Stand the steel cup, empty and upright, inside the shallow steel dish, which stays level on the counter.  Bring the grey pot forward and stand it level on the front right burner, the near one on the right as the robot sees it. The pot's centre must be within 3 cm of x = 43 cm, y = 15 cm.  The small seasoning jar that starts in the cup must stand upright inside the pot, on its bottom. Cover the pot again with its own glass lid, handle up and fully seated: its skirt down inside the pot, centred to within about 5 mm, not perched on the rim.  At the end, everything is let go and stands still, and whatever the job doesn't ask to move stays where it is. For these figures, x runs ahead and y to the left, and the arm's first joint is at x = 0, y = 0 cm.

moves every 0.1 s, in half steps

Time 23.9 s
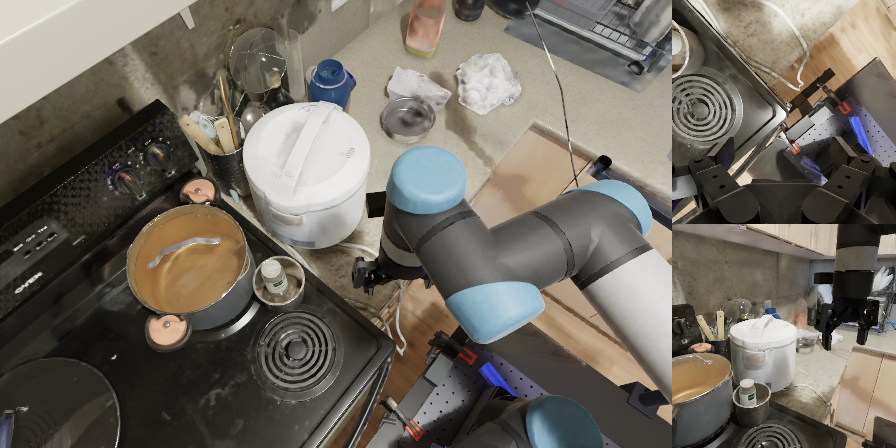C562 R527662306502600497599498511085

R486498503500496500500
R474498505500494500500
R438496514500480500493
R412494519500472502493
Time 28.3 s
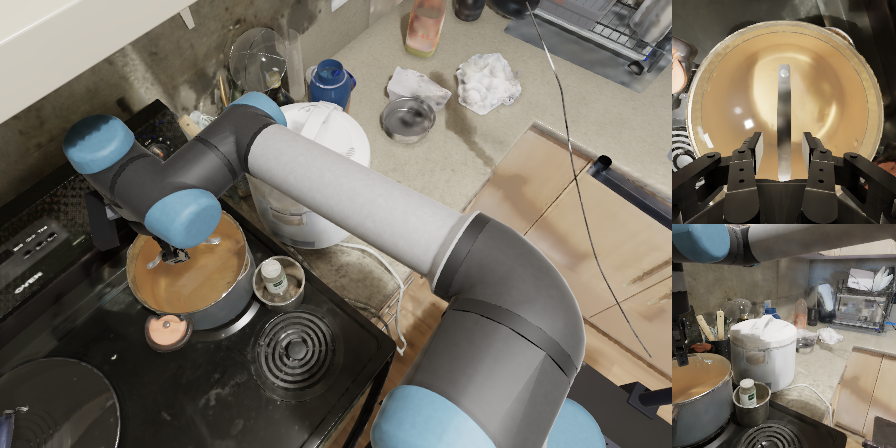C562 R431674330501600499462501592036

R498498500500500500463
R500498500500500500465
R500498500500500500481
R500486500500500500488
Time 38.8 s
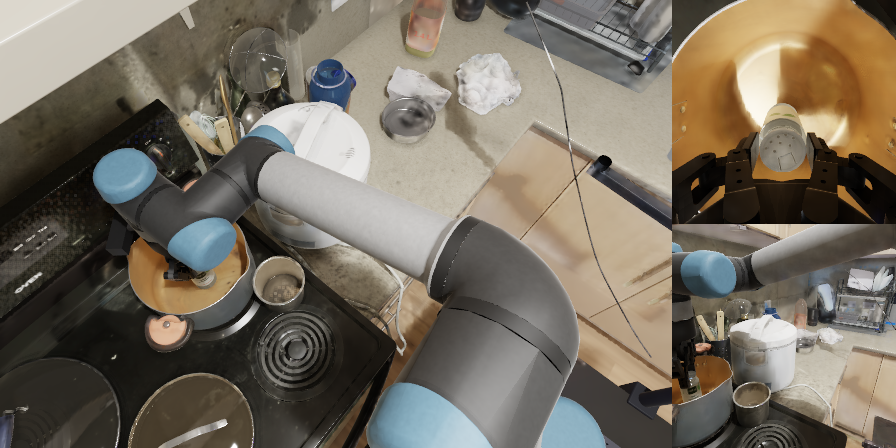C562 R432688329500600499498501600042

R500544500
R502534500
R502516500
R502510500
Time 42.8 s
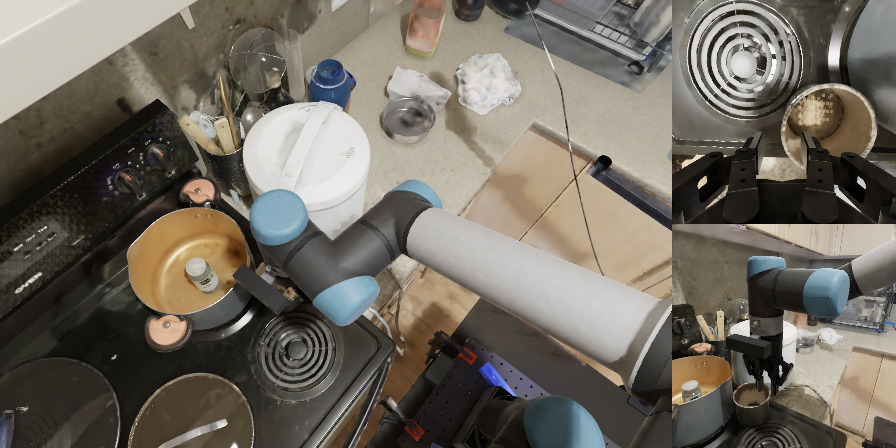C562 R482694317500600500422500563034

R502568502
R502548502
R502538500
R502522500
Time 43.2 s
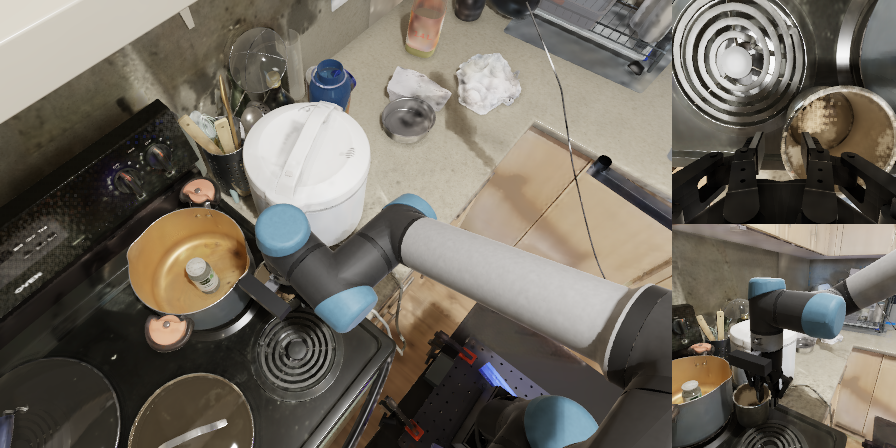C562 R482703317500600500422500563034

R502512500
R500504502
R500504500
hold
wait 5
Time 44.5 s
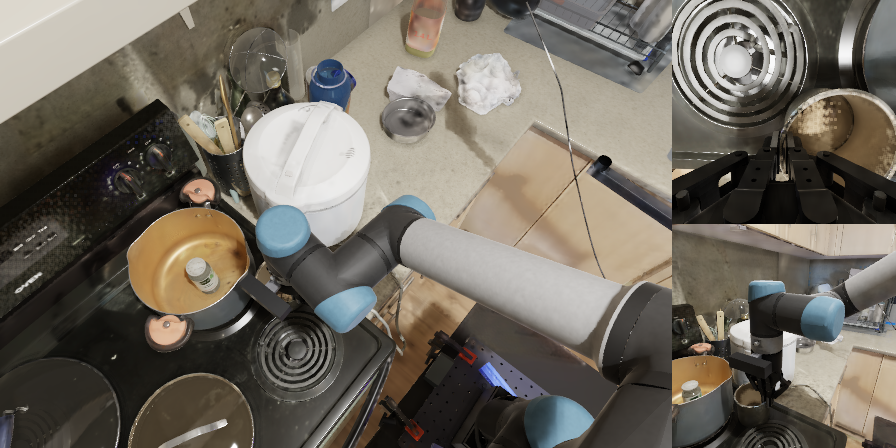C562 R482705317500600500422500563005

hold
R500500498498500500495
R506486497498502500495
R509474496500506500495
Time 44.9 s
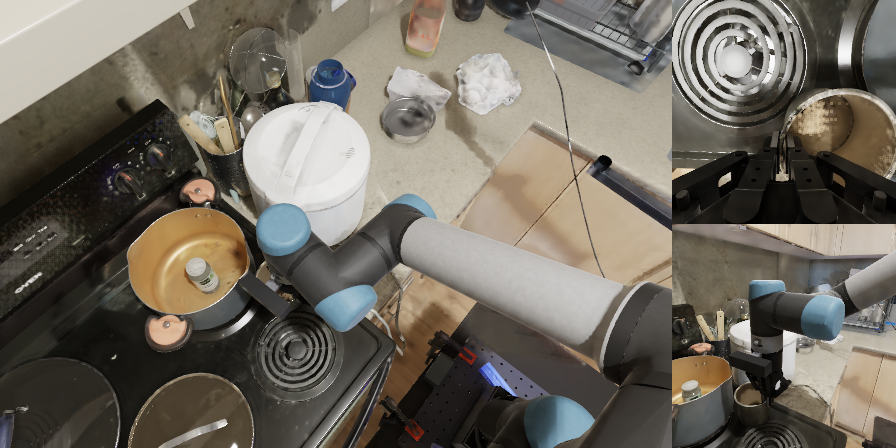C562 R482704317500600499423501563005

R542454486500518500495
R567444477500528500496
R605448494500540500496
R619462516500546500496
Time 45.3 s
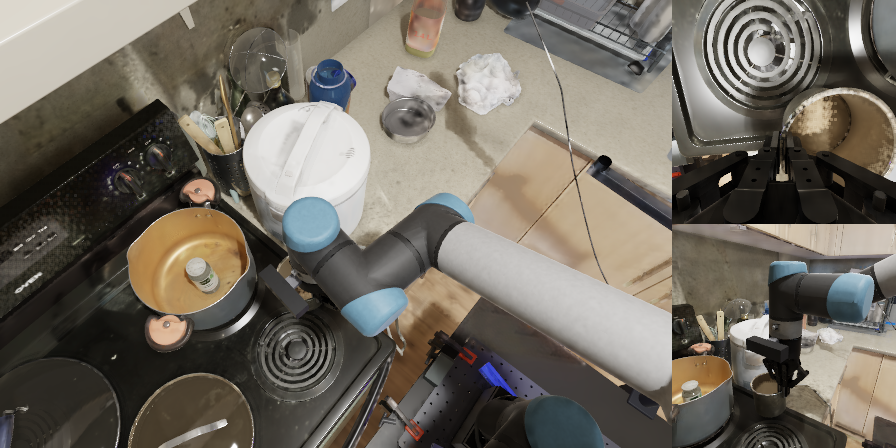C562 R496695315501600499436501576004

R635478543500556500496
R634484551500562500496
R629490567500568500496
R625492576500570500496
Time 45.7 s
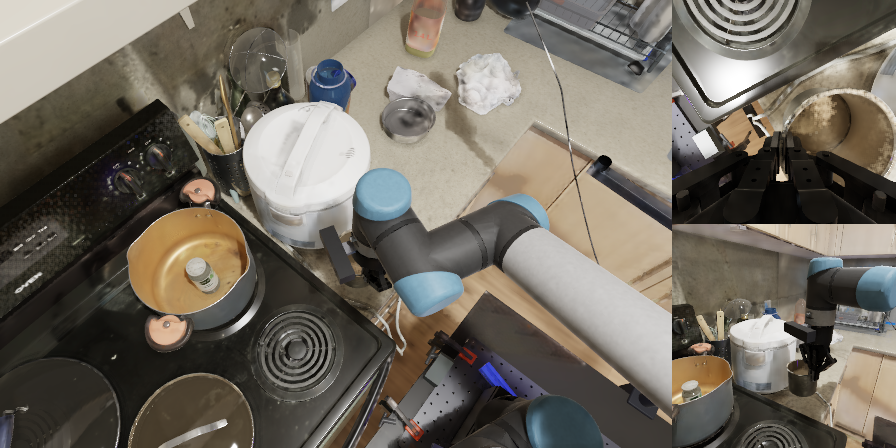C562 R517692323501600499464501593004

R614494592500574500496
R605496602500578500496
R588498615500580500496
R577498626502580500496
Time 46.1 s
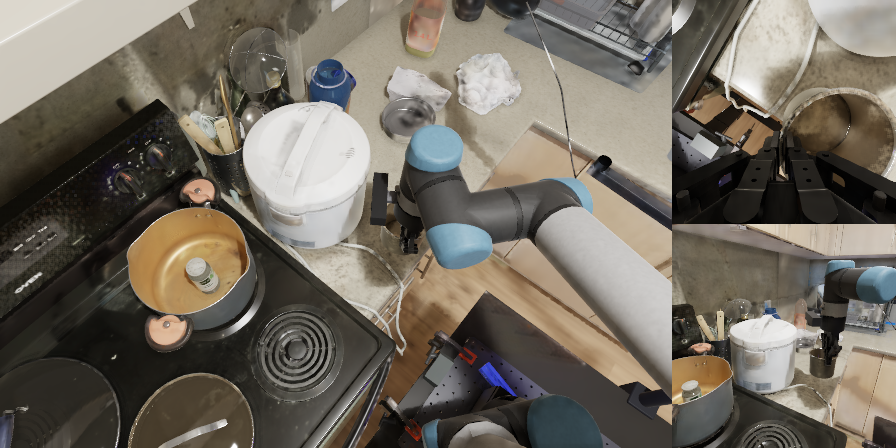C562 R538692344500600498517502599004

R561498635502580500496
R554500640502582500496
R534502644500582502496
R520504647500580502496
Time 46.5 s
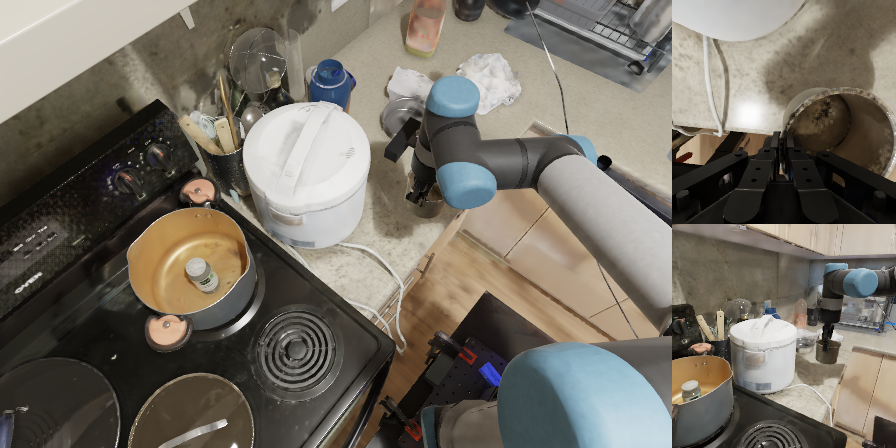C562 R546692365500600499558501582004

R498504649500576500496
R488506649500574500496
R476508647502570500496
R473510646502568500496
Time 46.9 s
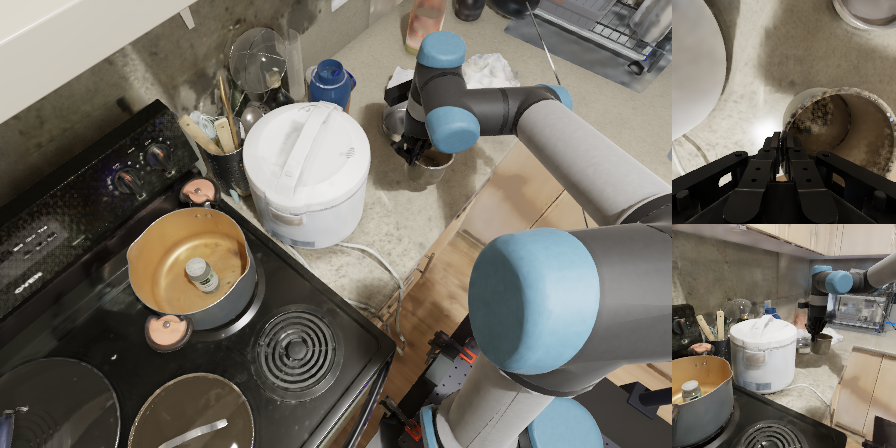C562 R544693395499600500591501542004

R469510645500562500496
R469510645500558500496
R469508634500548500496
R471508624500540500496
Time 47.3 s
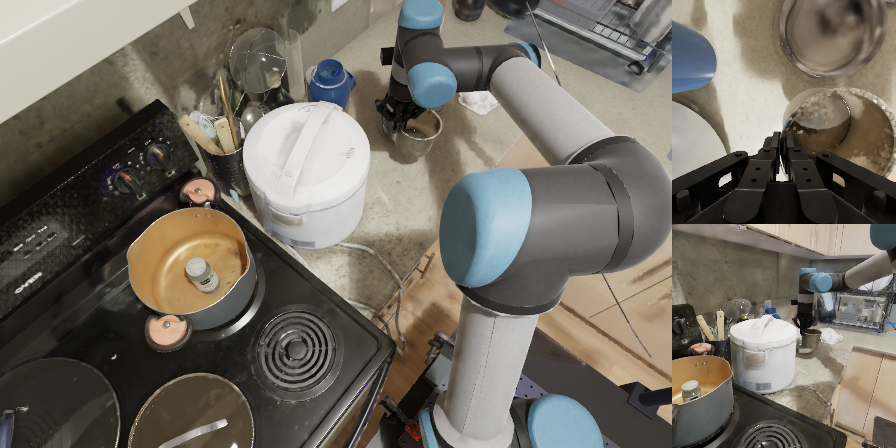C562 R539695420499600500600501509004

R480506587500526500496
R485506560500516500496
R493504526
R496502513
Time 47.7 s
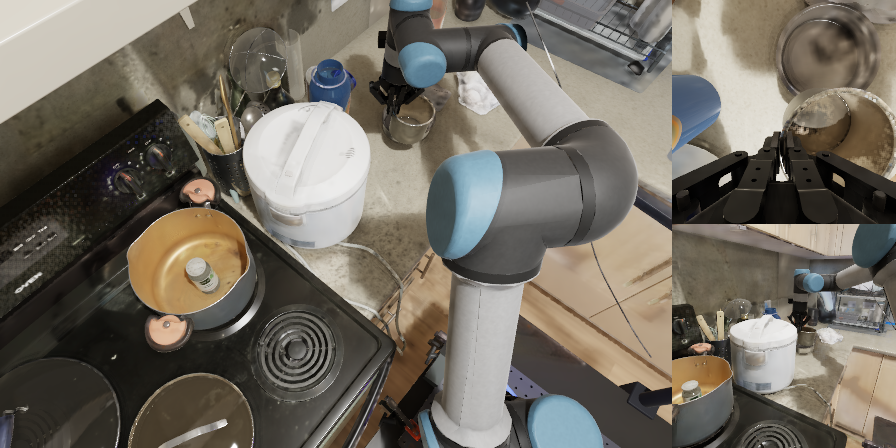C562 R537695430499600500600501499004

hold
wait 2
R501502514
R503502528
R511506559
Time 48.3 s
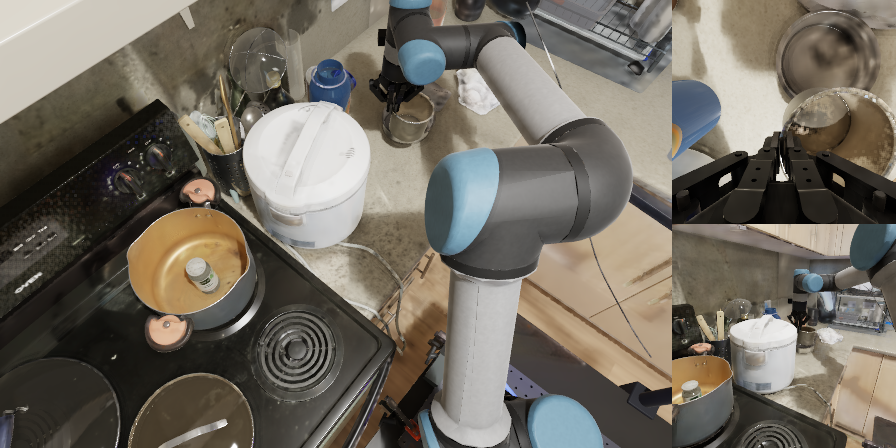C562 R537696433499600500600501499004

R518508580
R520516592
R519522588
R513550557
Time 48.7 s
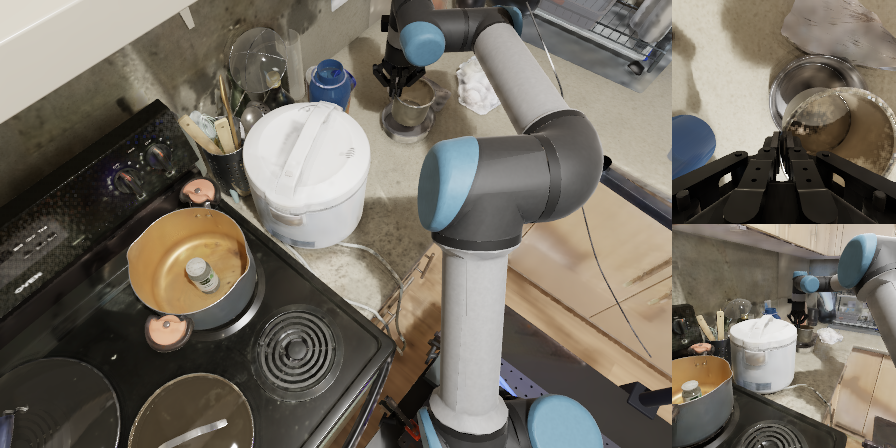C562 R540698448499600500600501499004

R508574531
R503578507
R503566506
R502546500
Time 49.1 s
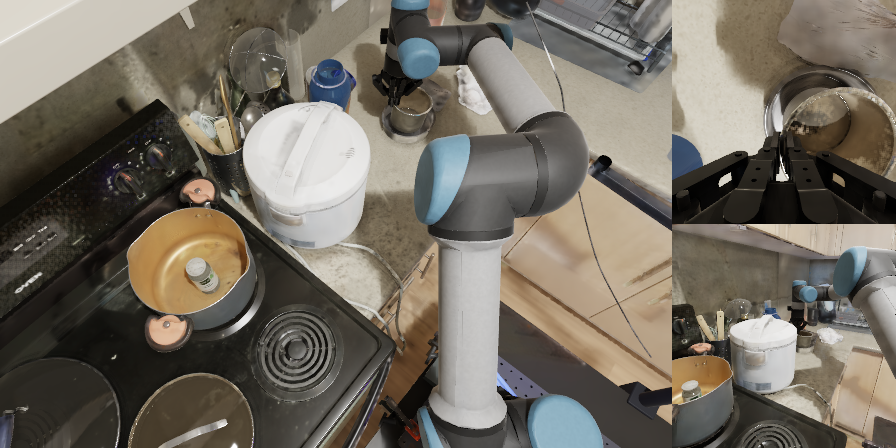C562 R541710451499600500600501499004

R502536500
R502520500
R502512500
R502506498
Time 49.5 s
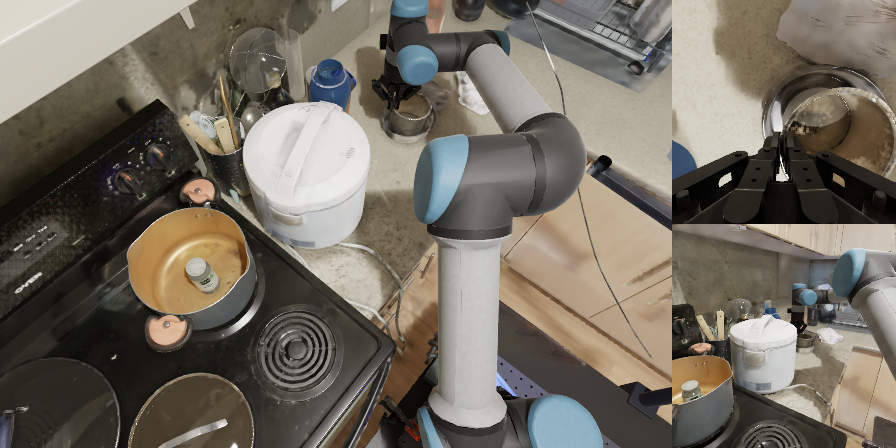C562 R541713451499600500600501499004

R502504500
hold
hold
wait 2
R500500500500500500526
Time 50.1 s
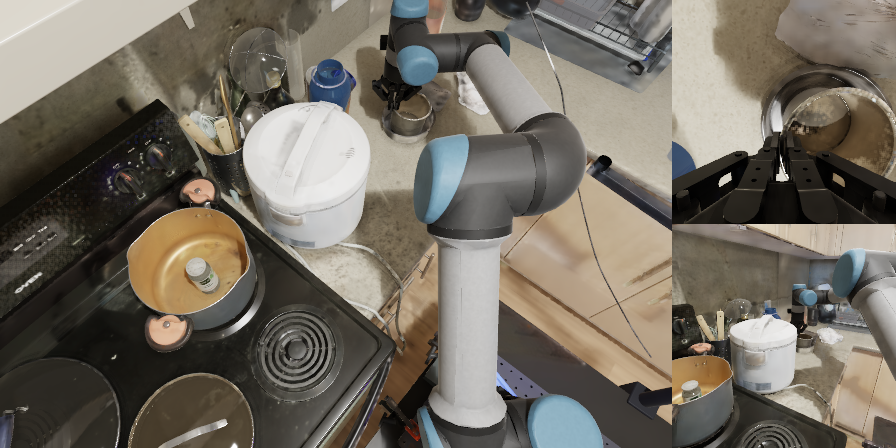C562 R541714451499600500600501499004

R500500500500500500526
R500486500500500500526
R500470500500502500513
R500434490500504500500
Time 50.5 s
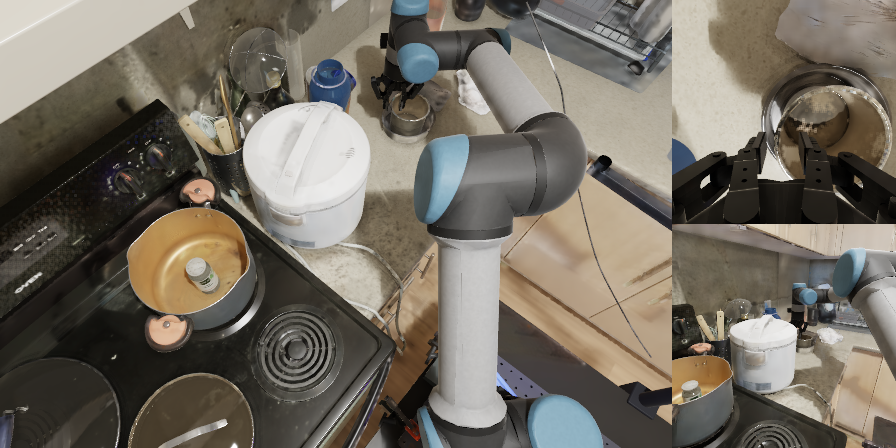C562 R541711450499600500600501499030

R501404482500506500500
R505404440500508500500
R508422407502510500500
R511444367502512500500
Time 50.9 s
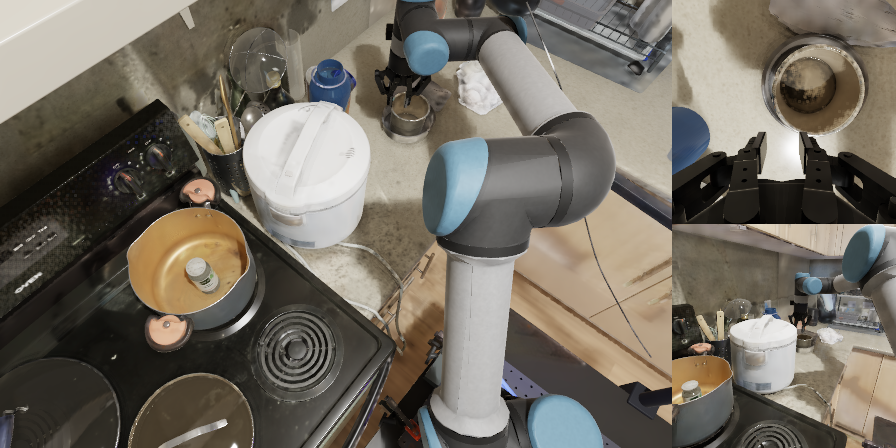C562 R542698438500600499600500494030

R512450359502514500500
R512456351502516500500
R512456353502518502500
R510458353502518502500
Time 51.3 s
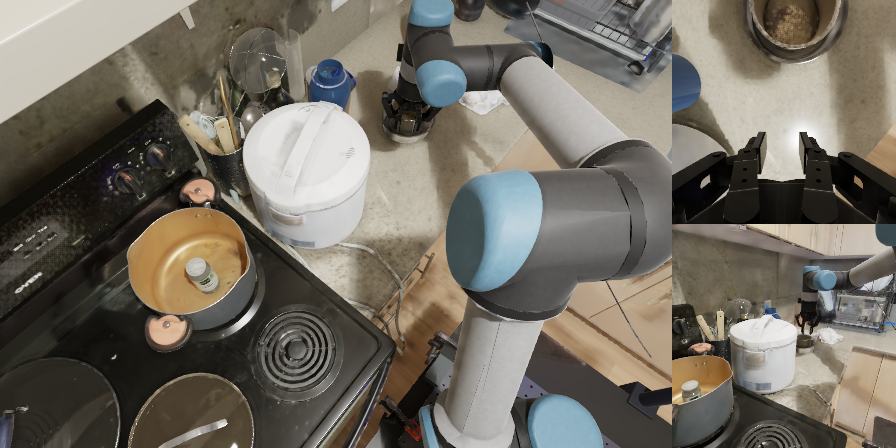C562 R544692415500600499599500485030

R510458351502518500500
R500460351502518500500
R490458351502520500500
R470460355502520500500
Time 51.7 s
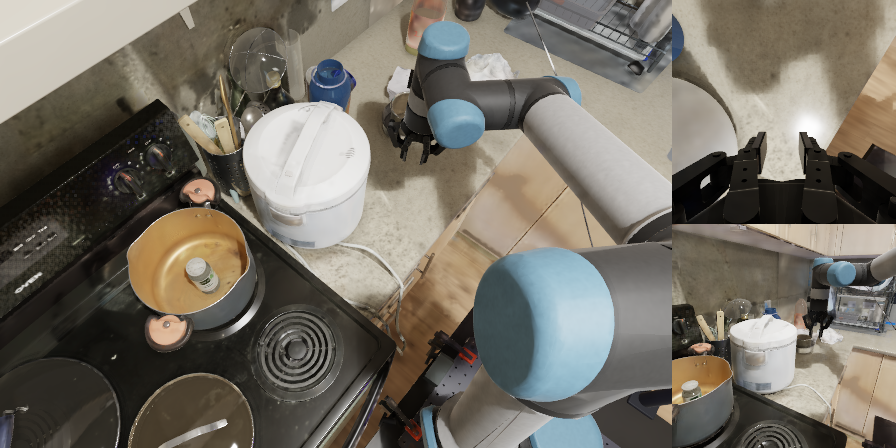C562 R544686385499600500596501472030

R460460355502520500500
R442464360500520500500
R433464364500520500500
R416466374500520500500
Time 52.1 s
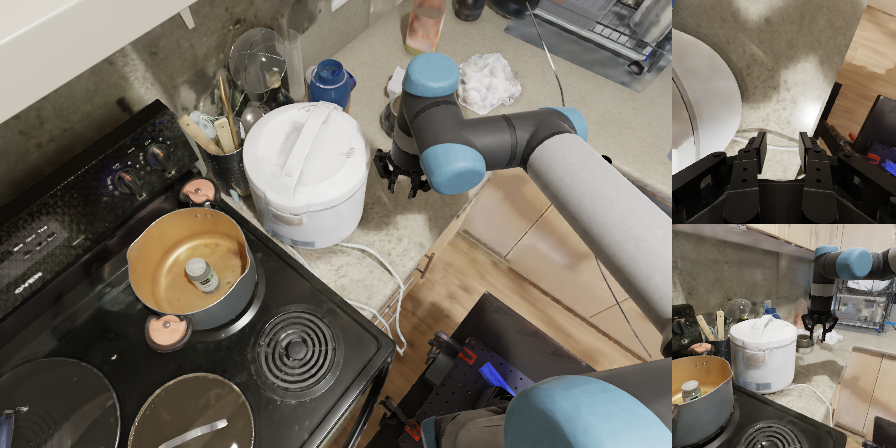C562 R534680361500600500592500461030

R409468377502518500500
R402470382500518500500
R400470383500518500500
R393474390500520500505
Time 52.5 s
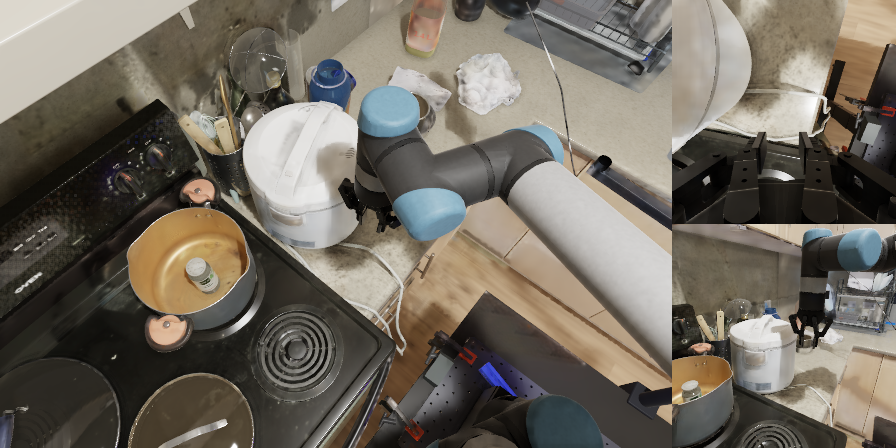C562 R516675340500600500587500450030

R386476396502520500505
R376482408500518500505
R372484415500516500500
R364492429500514500500
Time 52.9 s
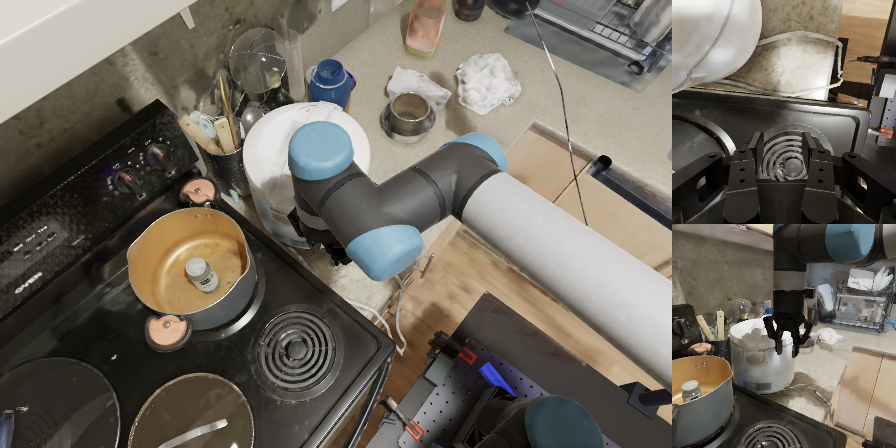C562 R494672324500600500581500441035

R360496438502514500500
R355500446500514500500
R354500451500512500500
R362502459500510500500
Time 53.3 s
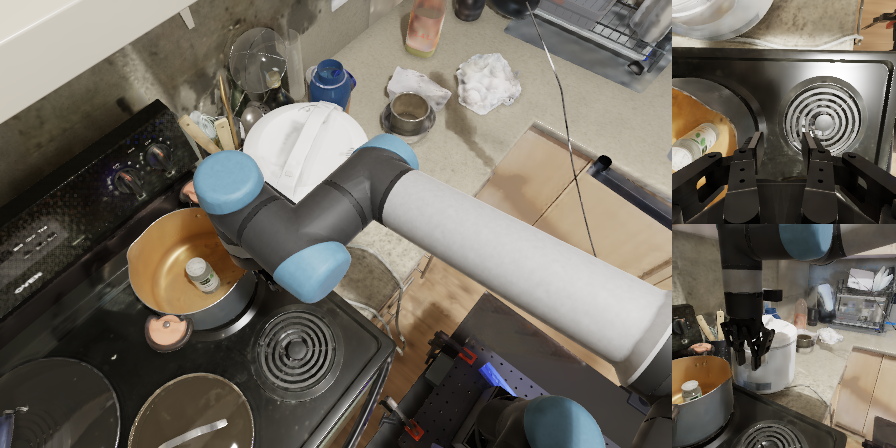C562 R469672314500600500576500435035

R369504466502508502500
R405504484
R434504496
R473500505
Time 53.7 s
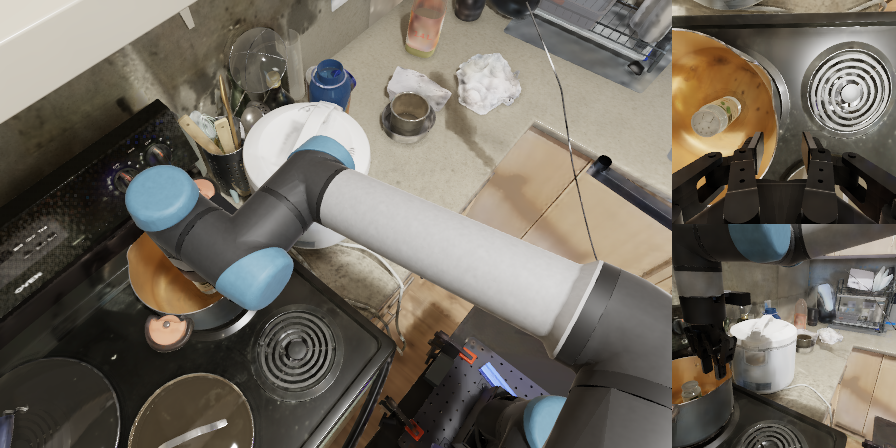C562 R454674311499600501574501432035

R486498501
hold
hold
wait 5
R500514500
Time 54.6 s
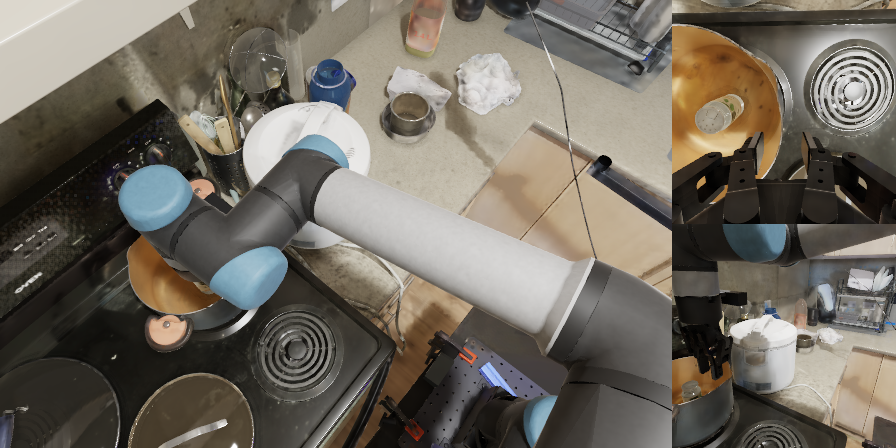C562 R452673311499600501574501432035

R500530502
R498564502
R499588504
R499594504
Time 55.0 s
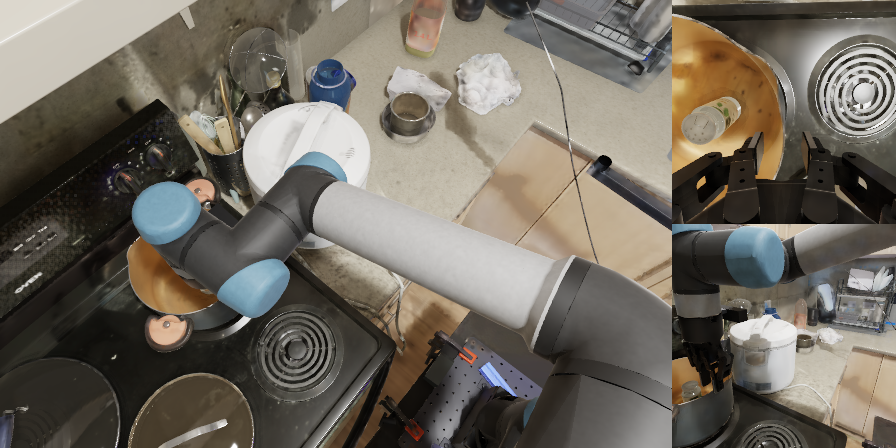C562 R451684312499600501574501432035

R500582502
R502558502
R502544500
R502524500
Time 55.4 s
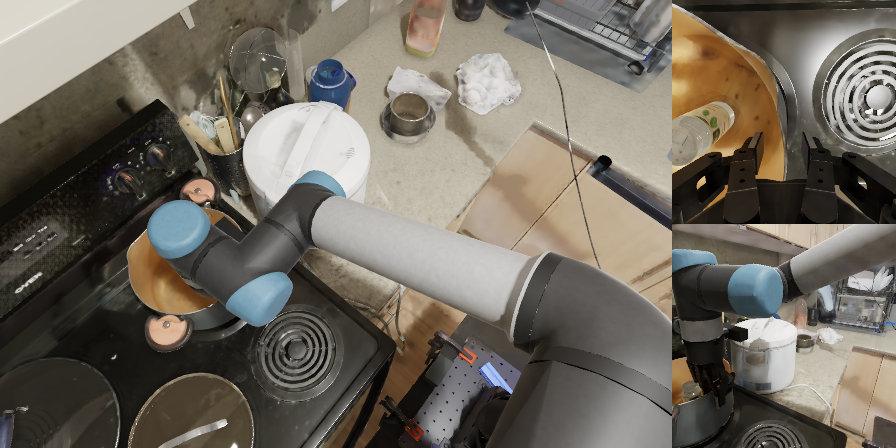C562 R451694312499600501574501432035

R502514500
R504506499
R504504499
R504504499
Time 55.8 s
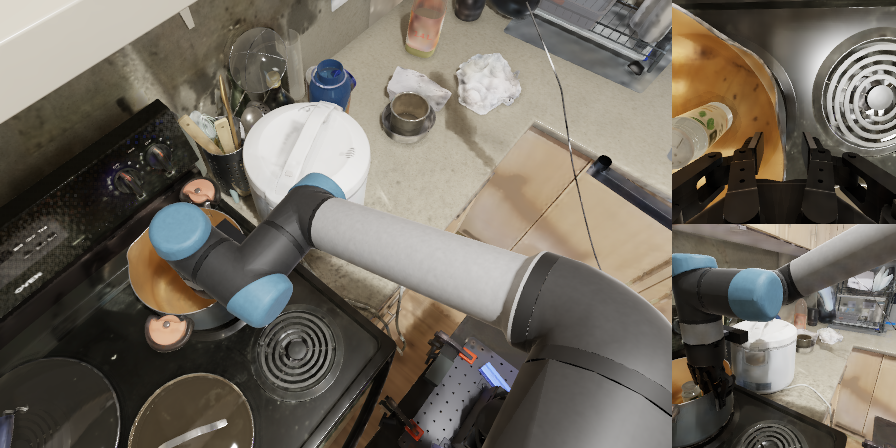C562 R451695312499600501574501432035

hold
hold
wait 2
R500500502500500500465
R500498500500500500465
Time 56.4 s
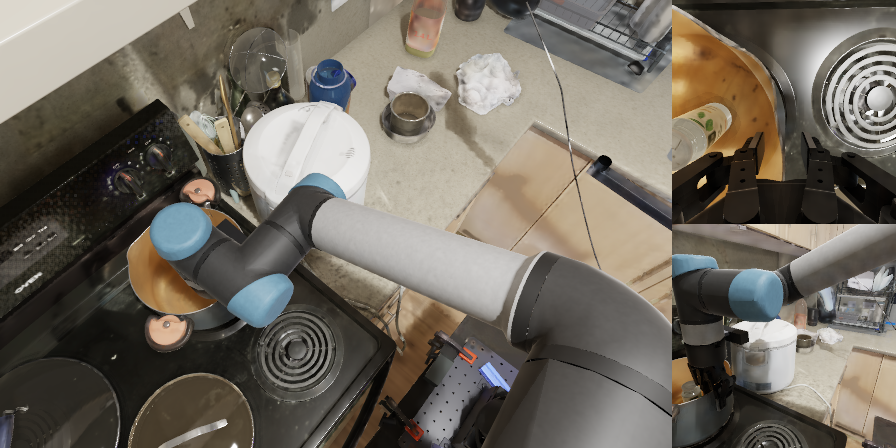C562 R452695312499600501574501432034

R500498500500500500466
R498498500500500500482
hold
hold
R498494500505500505500
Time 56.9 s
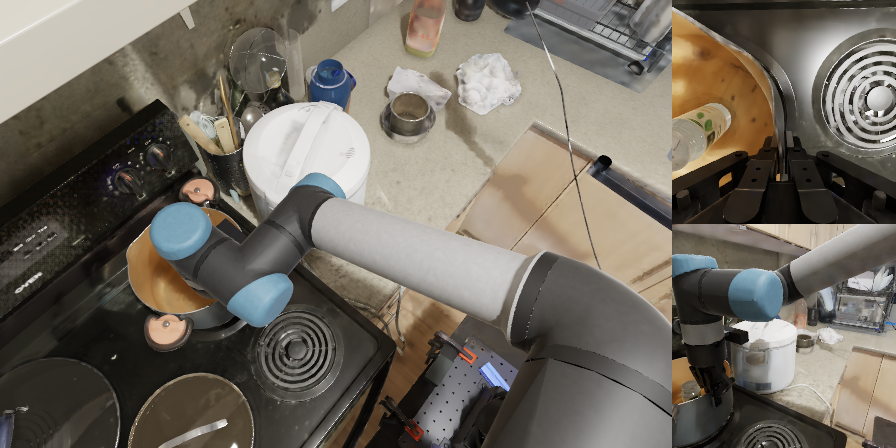C562 R452695312500600501574501432004

R498488500511500512496
R498484500516500517496
R498480502518500521496
R496476503518500521495
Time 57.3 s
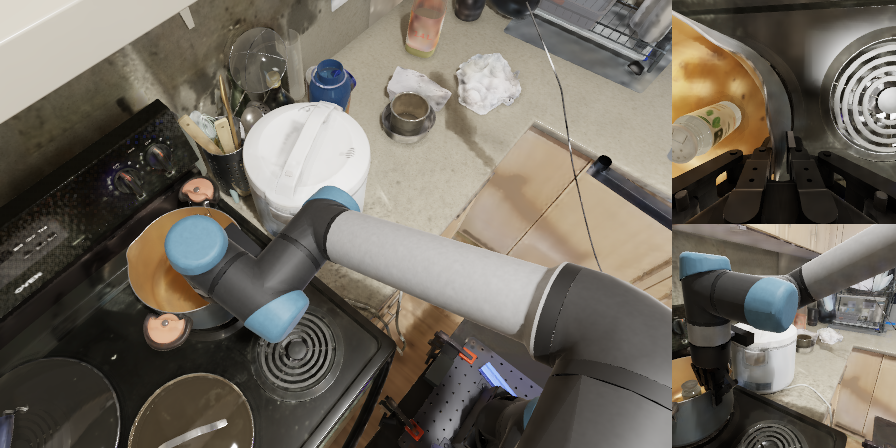C562 R452694312490599510573514433007

R498472500518500521494
R508462490513500514493
R521456480507500507492
R541462461503500504492
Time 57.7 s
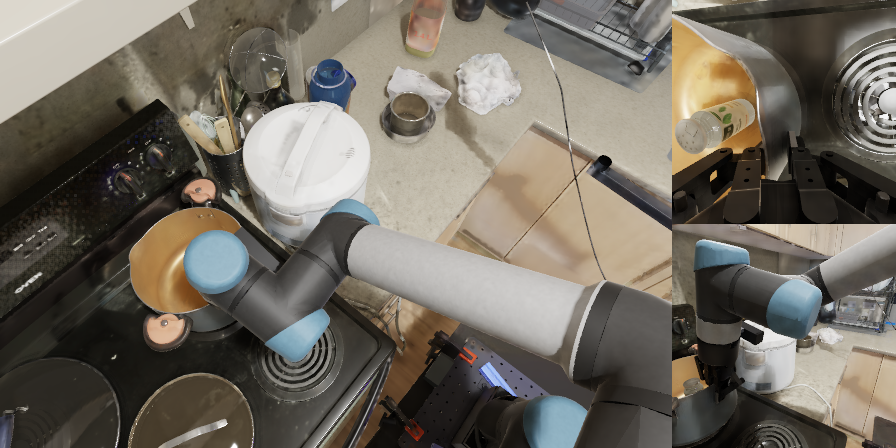C562 R454689310484597516572523434009

R558476450
R579486434
R590486428
R599488422
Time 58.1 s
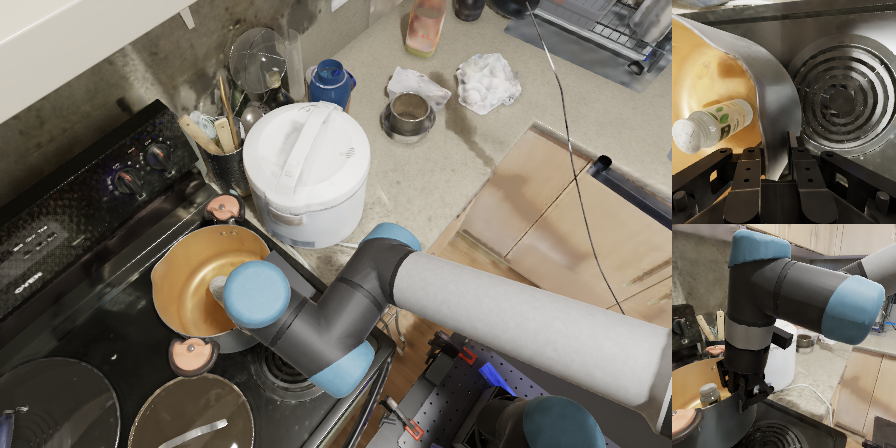C562 R469688298483597515572523434009

R601488423
R602490425
R604490427
R597490432
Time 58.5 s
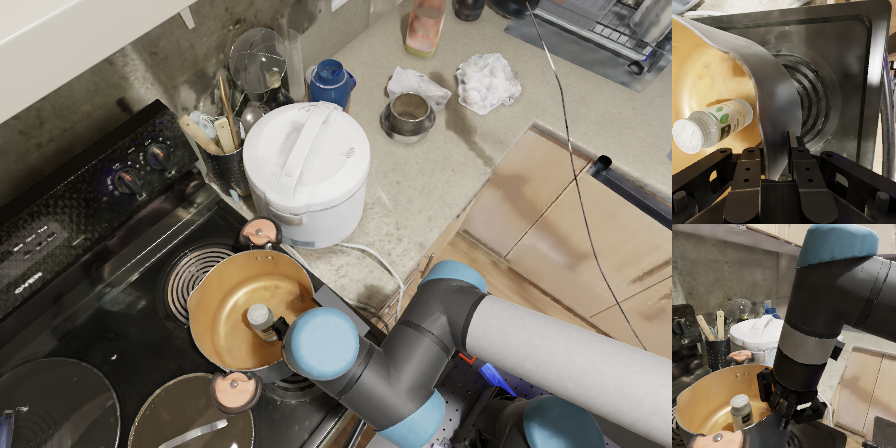C562 R486688286483597516572523434009

R591490435
R568494452
R552498463
R523510483
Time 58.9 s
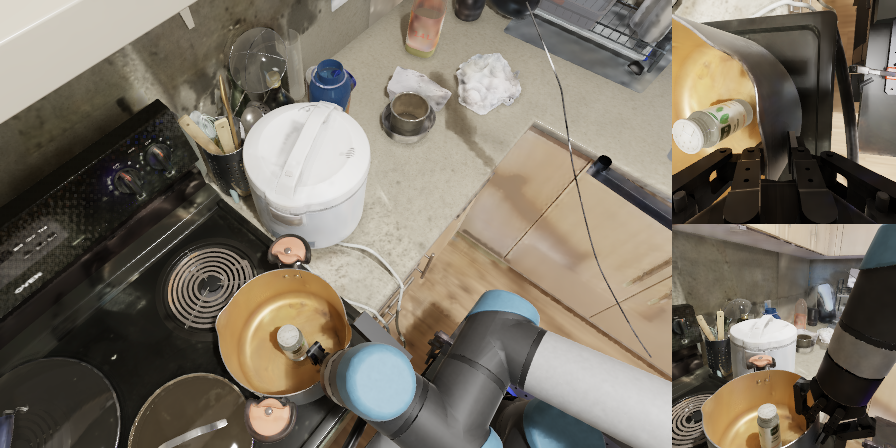C562 R501688276483597516572523434009

R511522492
R500524500500500500491
R498518500498500498491
R496506503
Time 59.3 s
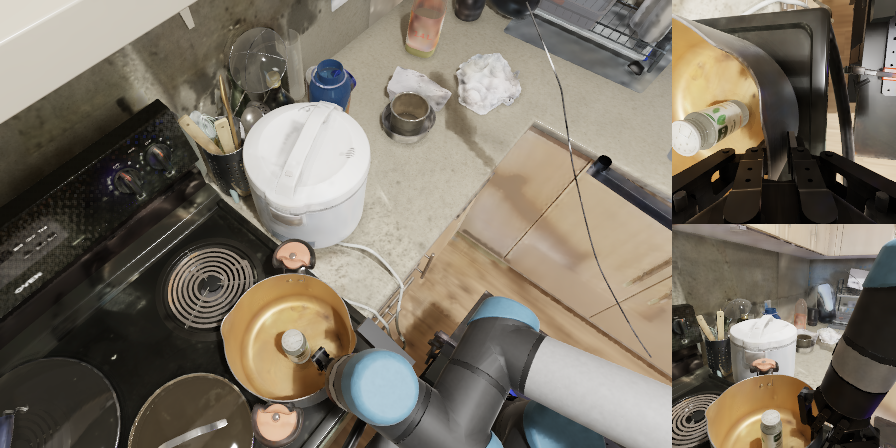C562 R502692275484597515572522434009

R496502503
R496496503
R496496501
R496496501
R496496501
R498496502
R498496502
R498496500
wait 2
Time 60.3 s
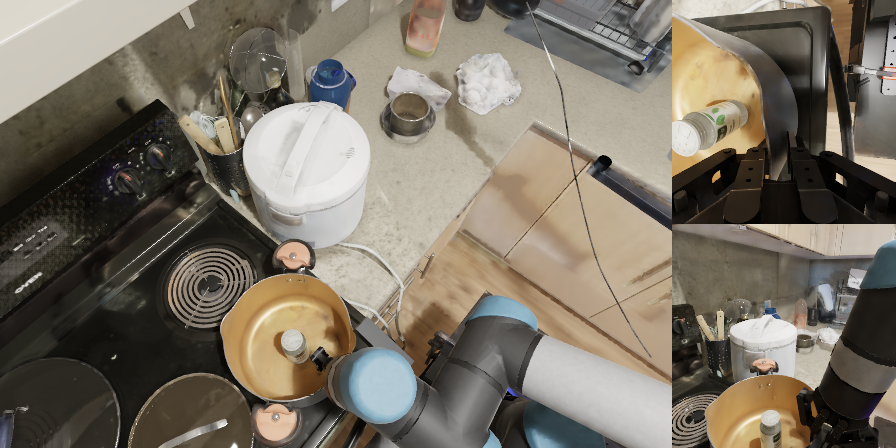C562 R502692275484598515572522434008

hold
hold
R500498502500500500532
R500498502500500500532
R500498500500500500532
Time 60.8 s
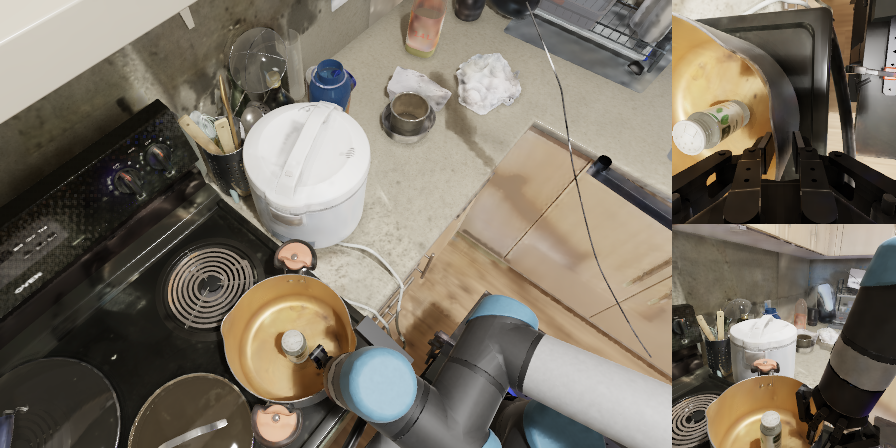C562 R501692275484598515572522434019

R500500498500500500521
R502488498500500498508
R502474500498502498500
R504434499495506495500
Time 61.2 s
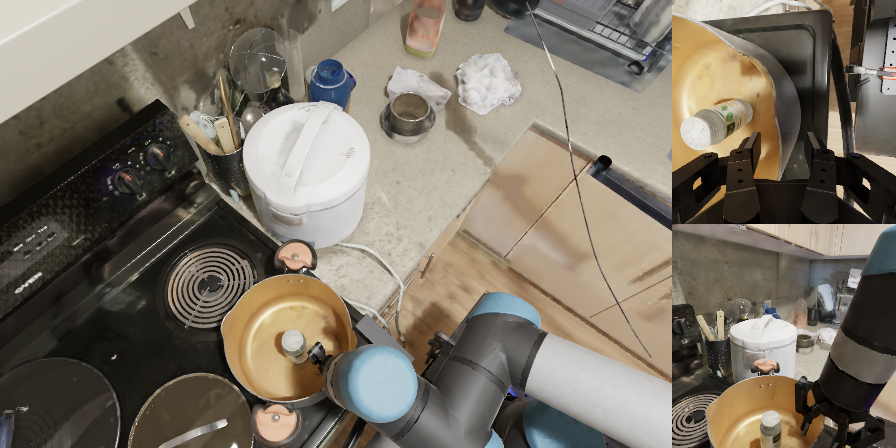C562 R501688276484598515572522434040

R504404497490510492500
R484400491490512492500
R467422486491512496500
R423464470493516497500
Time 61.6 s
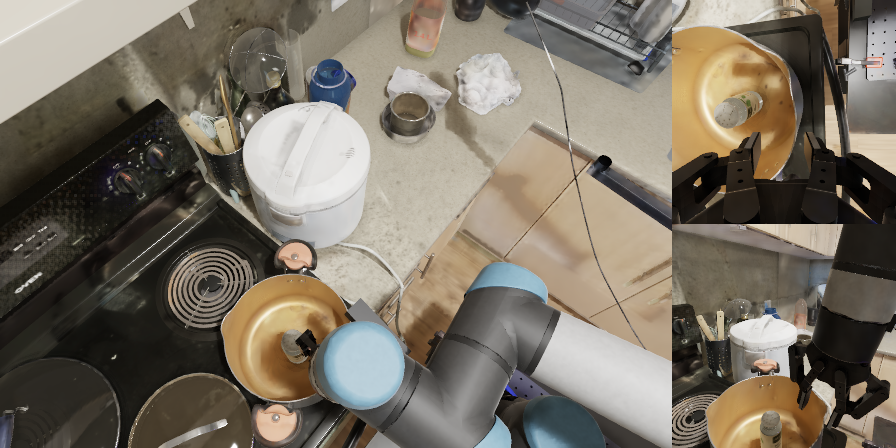C562 R498673275488599511568517428040

R393488462493520495500
R364506451491524494500
R360506452490524492500
R358508448490524492500
